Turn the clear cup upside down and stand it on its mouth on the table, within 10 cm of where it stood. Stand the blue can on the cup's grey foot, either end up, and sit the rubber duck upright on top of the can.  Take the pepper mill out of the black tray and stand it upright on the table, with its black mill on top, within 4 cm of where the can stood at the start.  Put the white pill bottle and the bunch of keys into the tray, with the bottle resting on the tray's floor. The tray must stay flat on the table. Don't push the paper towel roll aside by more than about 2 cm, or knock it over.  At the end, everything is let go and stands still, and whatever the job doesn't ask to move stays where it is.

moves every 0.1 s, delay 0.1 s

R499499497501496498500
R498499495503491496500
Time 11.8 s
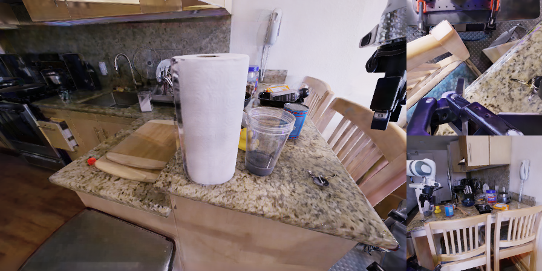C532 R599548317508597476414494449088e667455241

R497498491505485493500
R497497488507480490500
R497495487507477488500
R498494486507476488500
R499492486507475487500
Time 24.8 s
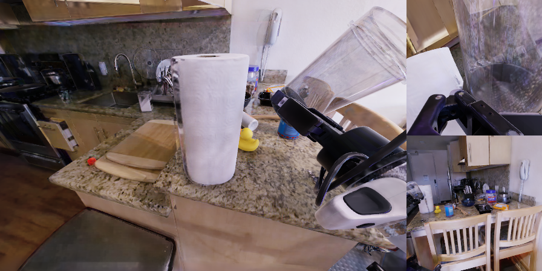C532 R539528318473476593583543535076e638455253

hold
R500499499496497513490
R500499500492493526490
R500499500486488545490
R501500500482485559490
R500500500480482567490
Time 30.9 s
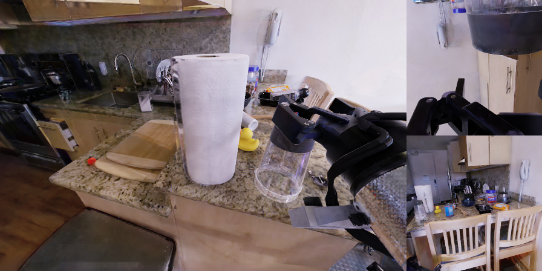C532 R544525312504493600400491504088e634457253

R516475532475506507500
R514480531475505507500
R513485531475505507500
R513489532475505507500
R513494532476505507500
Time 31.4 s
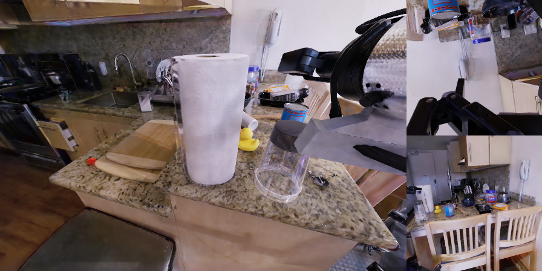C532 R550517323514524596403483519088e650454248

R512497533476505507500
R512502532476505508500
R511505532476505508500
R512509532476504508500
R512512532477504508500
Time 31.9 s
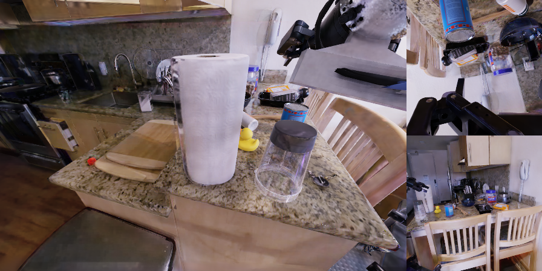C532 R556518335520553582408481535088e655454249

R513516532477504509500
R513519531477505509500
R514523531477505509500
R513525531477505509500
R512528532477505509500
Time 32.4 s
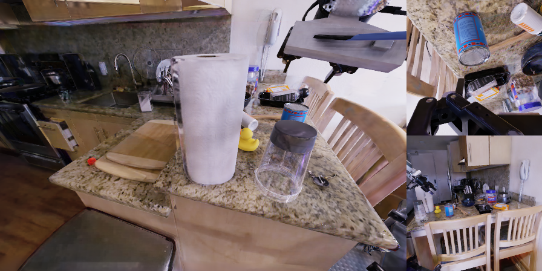C532 R563525346520578560415484550088e655453253

R512528532477505509500
R513529532477505509500
R513527530479505509500
R508519524485503507500
R506516521488502506500
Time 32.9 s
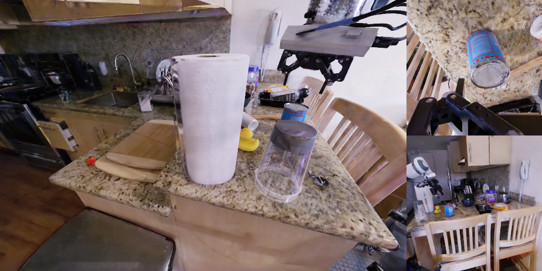C532 R571536355516593532423492563088e652454259

R504514517489501506500
R505513516489501506500
R506512516491501505500
R504508514494501504500
R503506512495500503500
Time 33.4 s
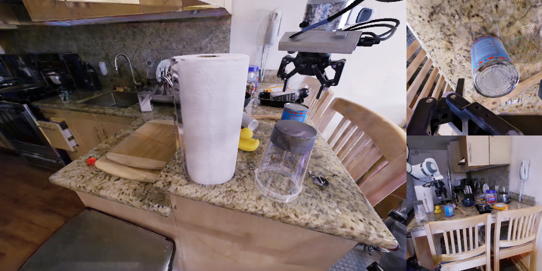C532 R574542360511598517426497567088e649454264

R503505510495500503500
R504505510495500503500
R505505511495500503500
R506505511495500502500
R506504510496500502500
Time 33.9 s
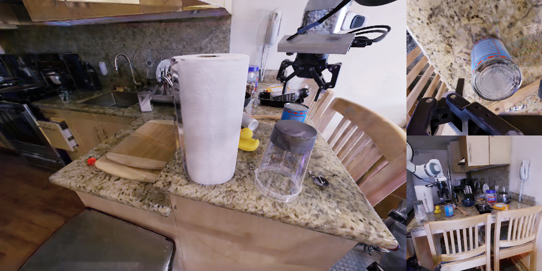C532 R575545361509599511427499569088e648455266

R505502507497500501500
R503500505
R502498504
R502497503
R503497503
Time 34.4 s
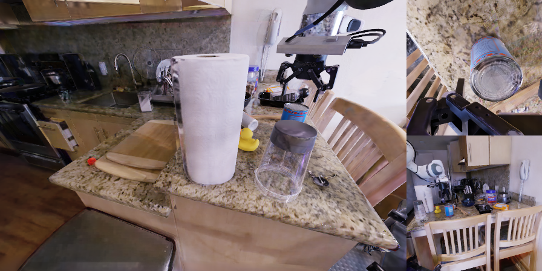C532 R575546363507599508428500570088e647455268

R503498502
R503499501
hold
hold
hold
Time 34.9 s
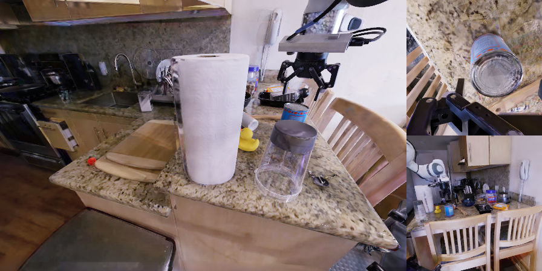C532 R576546364507599507428500569088e647455268

hold
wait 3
R501507501
R501514501
R502523501
R503531502
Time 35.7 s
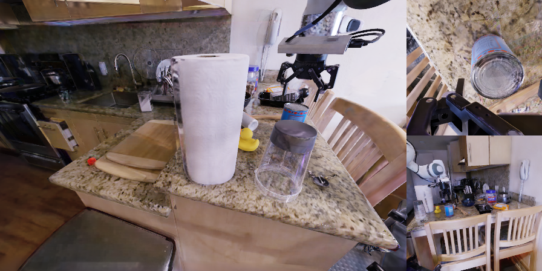C532 R577547364508599507428501569088e646455269

R502533503
R501532503
R500526503502500502500
R500522502502500503500
R500516502503499503500
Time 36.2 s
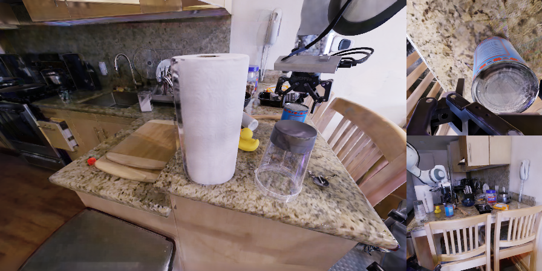C532 R578557364510599505428503569088e644456271

R500513502503499503500
R499509501503499502500
R499506501502499502500
R499504501502499502460
R499504501502499502460
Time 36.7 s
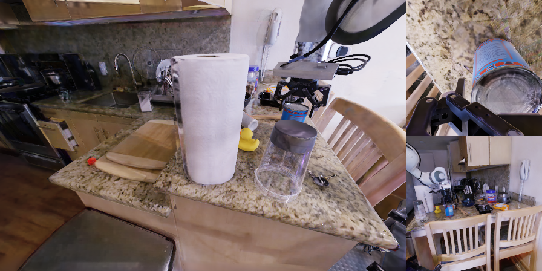C532 R578560365509599505428503569087e643456272

R499504501503499502460
R499504501502499502460
R500504501502499502460
R500504500502500502460
R501504500502500502460
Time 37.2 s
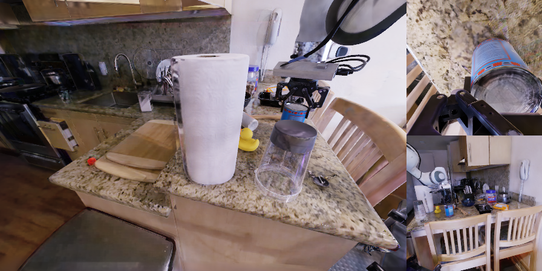C532 R577560365508599506427502569074e643456272

R501504499
R501504499
R501504499
R500504500
R500498499
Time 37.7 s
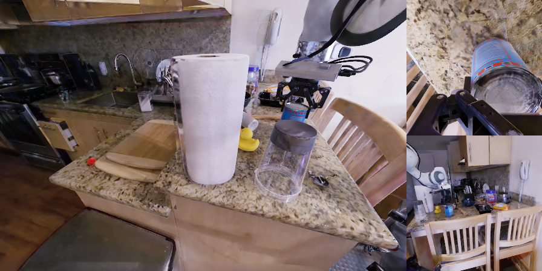C532 R577560365506599508427499569074e644456270

R500491499
R499476498
R499460497
R498447496
R498436495
R498444494
R499457494
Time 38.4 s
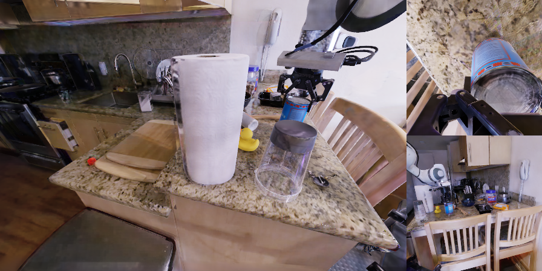C532 R577553365505599509427498569074e646455269

R500471495
R500479495498500497490
R501483496498500497490
R502488496498500498490
R503494497
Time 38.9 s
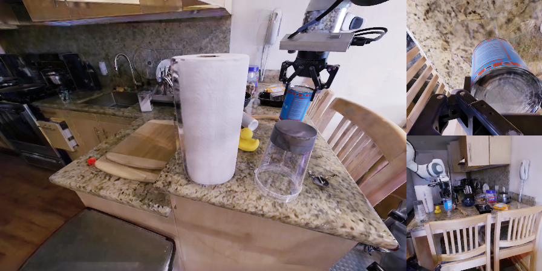C532 R576545364506599509427498569074e647455267

R504499498
R503502498
R502503499
R501502500
R501502500
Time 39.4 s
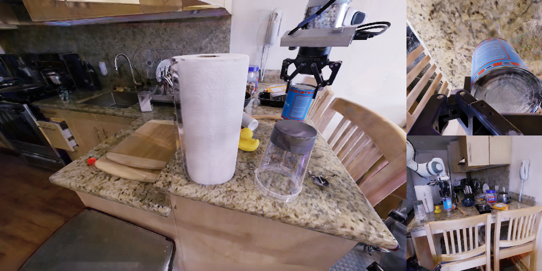C532 R577543364507599507427500569074e647455267

R501502500
R501502500
R501502500
R501502500
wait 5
R496494496
R492487491
R487478483
R482469475
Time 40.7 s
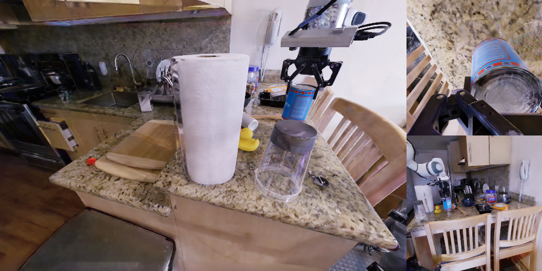C532 R576543363507599508427500568074e648455267

R479463469
R478461467
R478462466
R478463467499503499490
R478465467499503499490
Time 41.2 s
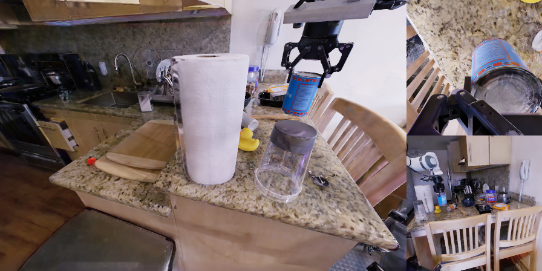C532 R570531353506599509426499567074e650454263

R478465467499503499490
R477466467499503499490
R477467467499503499490
R477469466499503499490
R477471465499503499490
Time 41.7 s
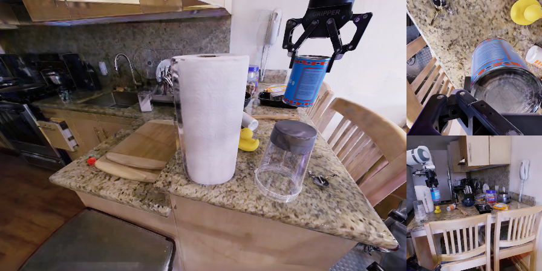C532 R563520342507599509426499567074e651454260

R477475464499503500490
R477478463499503500490
R477481462499503500490
R477484461499503499490
R477487461499503499490
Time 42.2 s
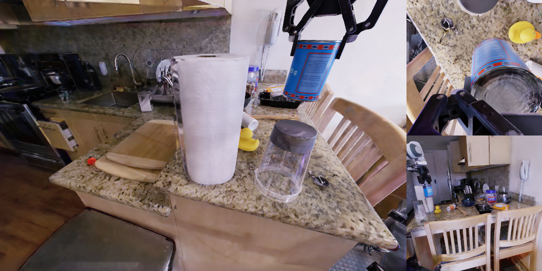C532 R555512329506599508426499567074e651454258

R477489460499503499490
R477493461499503499490
R477496461499503499490
R482497472499503499490
R484502476499503499490
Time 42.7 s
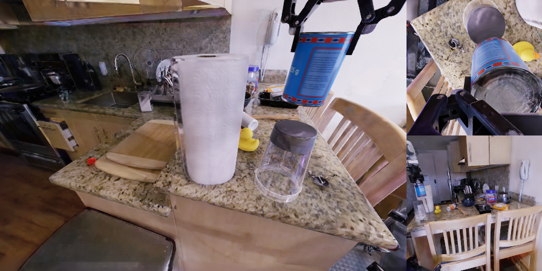C532 R547510316507599509425499567074e650454256

R486505480499503499490
R488506484498504499490
R489510486498503499490
R490513489499503500490
R491514491499503500490
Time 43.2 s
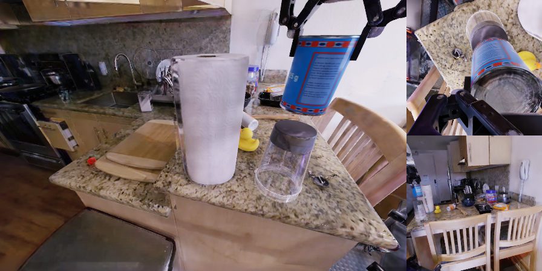C532 R544512310507599508426500567074e649454256

R491514492499503500490
R490510494500503501490
R490510496500503502490
R490510497500503502490
R491512497500503502490
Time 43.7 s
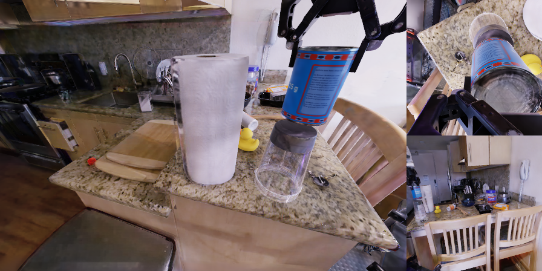C532 R544515308509599508426501567074e649454256

R491512497500503502490
R491509497500502502490
R492506497
R492504497
R492502497
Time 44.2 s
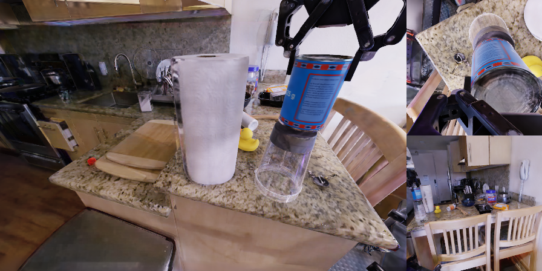C532 R544518308509599507426502567074e649454256

R492502497
R492502497
R493502497
R495502498
R497501499
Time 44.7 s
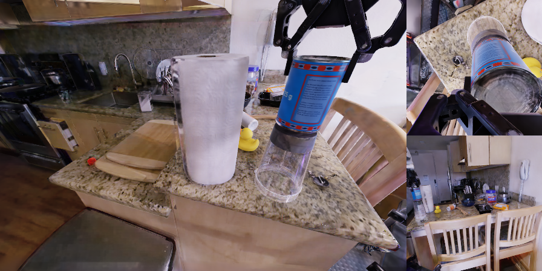C532 R543518308507599508427500568074e648454256

R498501500
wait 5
R500502500
R500505500
R500507500
R500506500
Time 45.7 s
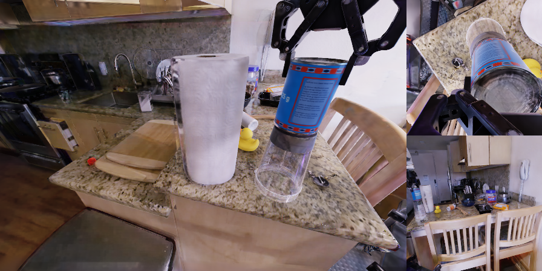C532 R542519307507599507427500569074e648454256

R501505500
R501503500
R501502500
R502501500500500500514
R502501500500500500515
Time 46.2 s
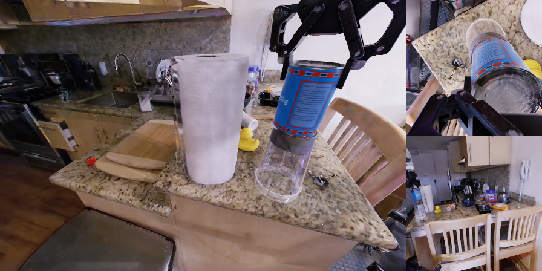C532 R542520308507599507427500569074e648454256

R502501500500500500515
R502501499500500500510
R503502499
R503503499
R503503499
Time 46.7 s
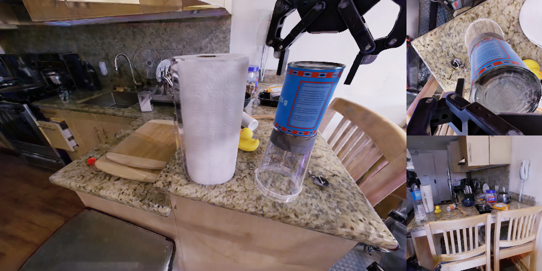C532 R542520308507599508427500568088e648454256

R503503499
R502502499
R502501500
hold
hold
hold
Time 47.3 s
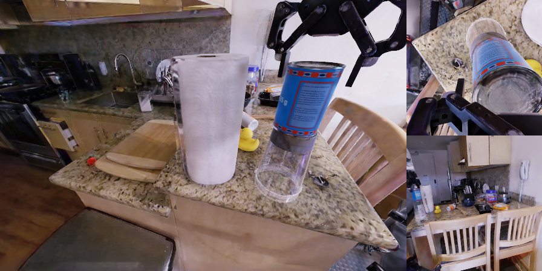C532 R542521307507599507427500568088e648454256

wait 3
R498489500
R498477499
R494462499
R492451499
R487450503499498498500
R480454508498496497500
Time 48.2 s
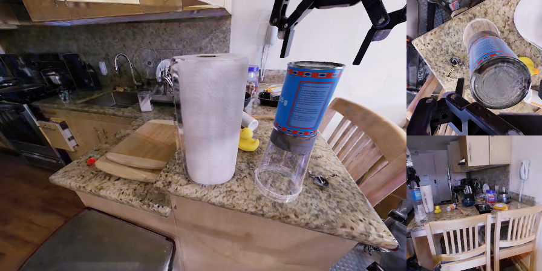C532 R541511307504600509427497569088e648454256

R472465516497493496500
R466474523496491496500
R466482528496489496489
R468486531496488496489
R473489533496486496491
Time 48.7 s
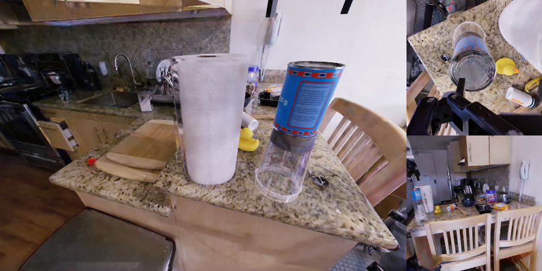C532 R533499312502600507422497563082e639456262

R478490533496485497500
R483492534496484497500
R488494533496483498500
R493498533496482498500
R496501532495481498500
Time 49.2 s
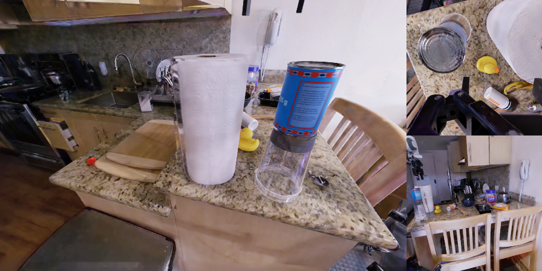C532 R526497324501600505412498548077e629459270

R502504532494480499500
R505507532494478499500
R510511533494477499500
R513513533494476499500
R515518531494476500500
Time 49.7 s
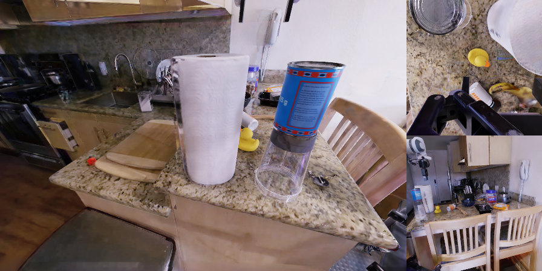C532 R528499336499600500403499525077e627462275

R516521530494476500500
R516526528494476501500
R514530526495476501500
R512533523495476501500
R511535521496477501500
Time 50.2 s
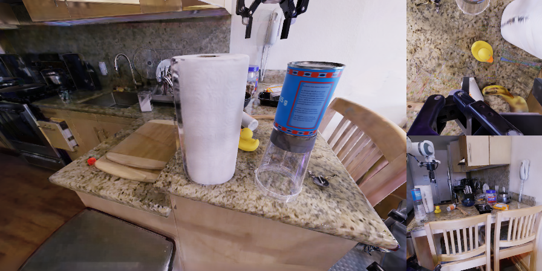C532 R535506346499600493400498496077e628462279

R508537518496478502500
R506538516496479502500
R504540512496479501500
R503541510496480501500
R500543507496481501500
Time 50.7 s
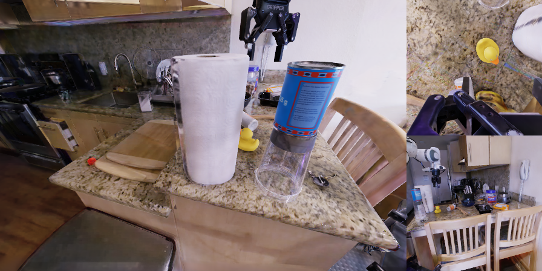C532 R539518352499599487404495471077e629463282

R498545505496481501500
R495547503497482501500
R493548500497483501500
R491549498497483501500
R490548496497484501500
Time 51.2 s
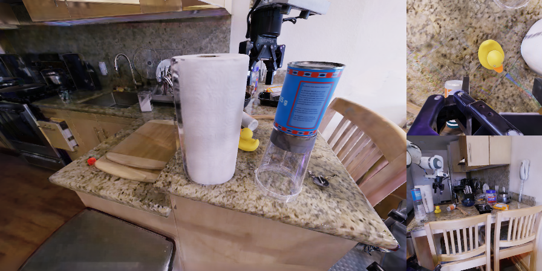C532 R538534353500599483412492452077e627465285

R491536497498488501500
R492532497498489501500
R493527497498490501500
R493525497498490501500
R494523498498491500500
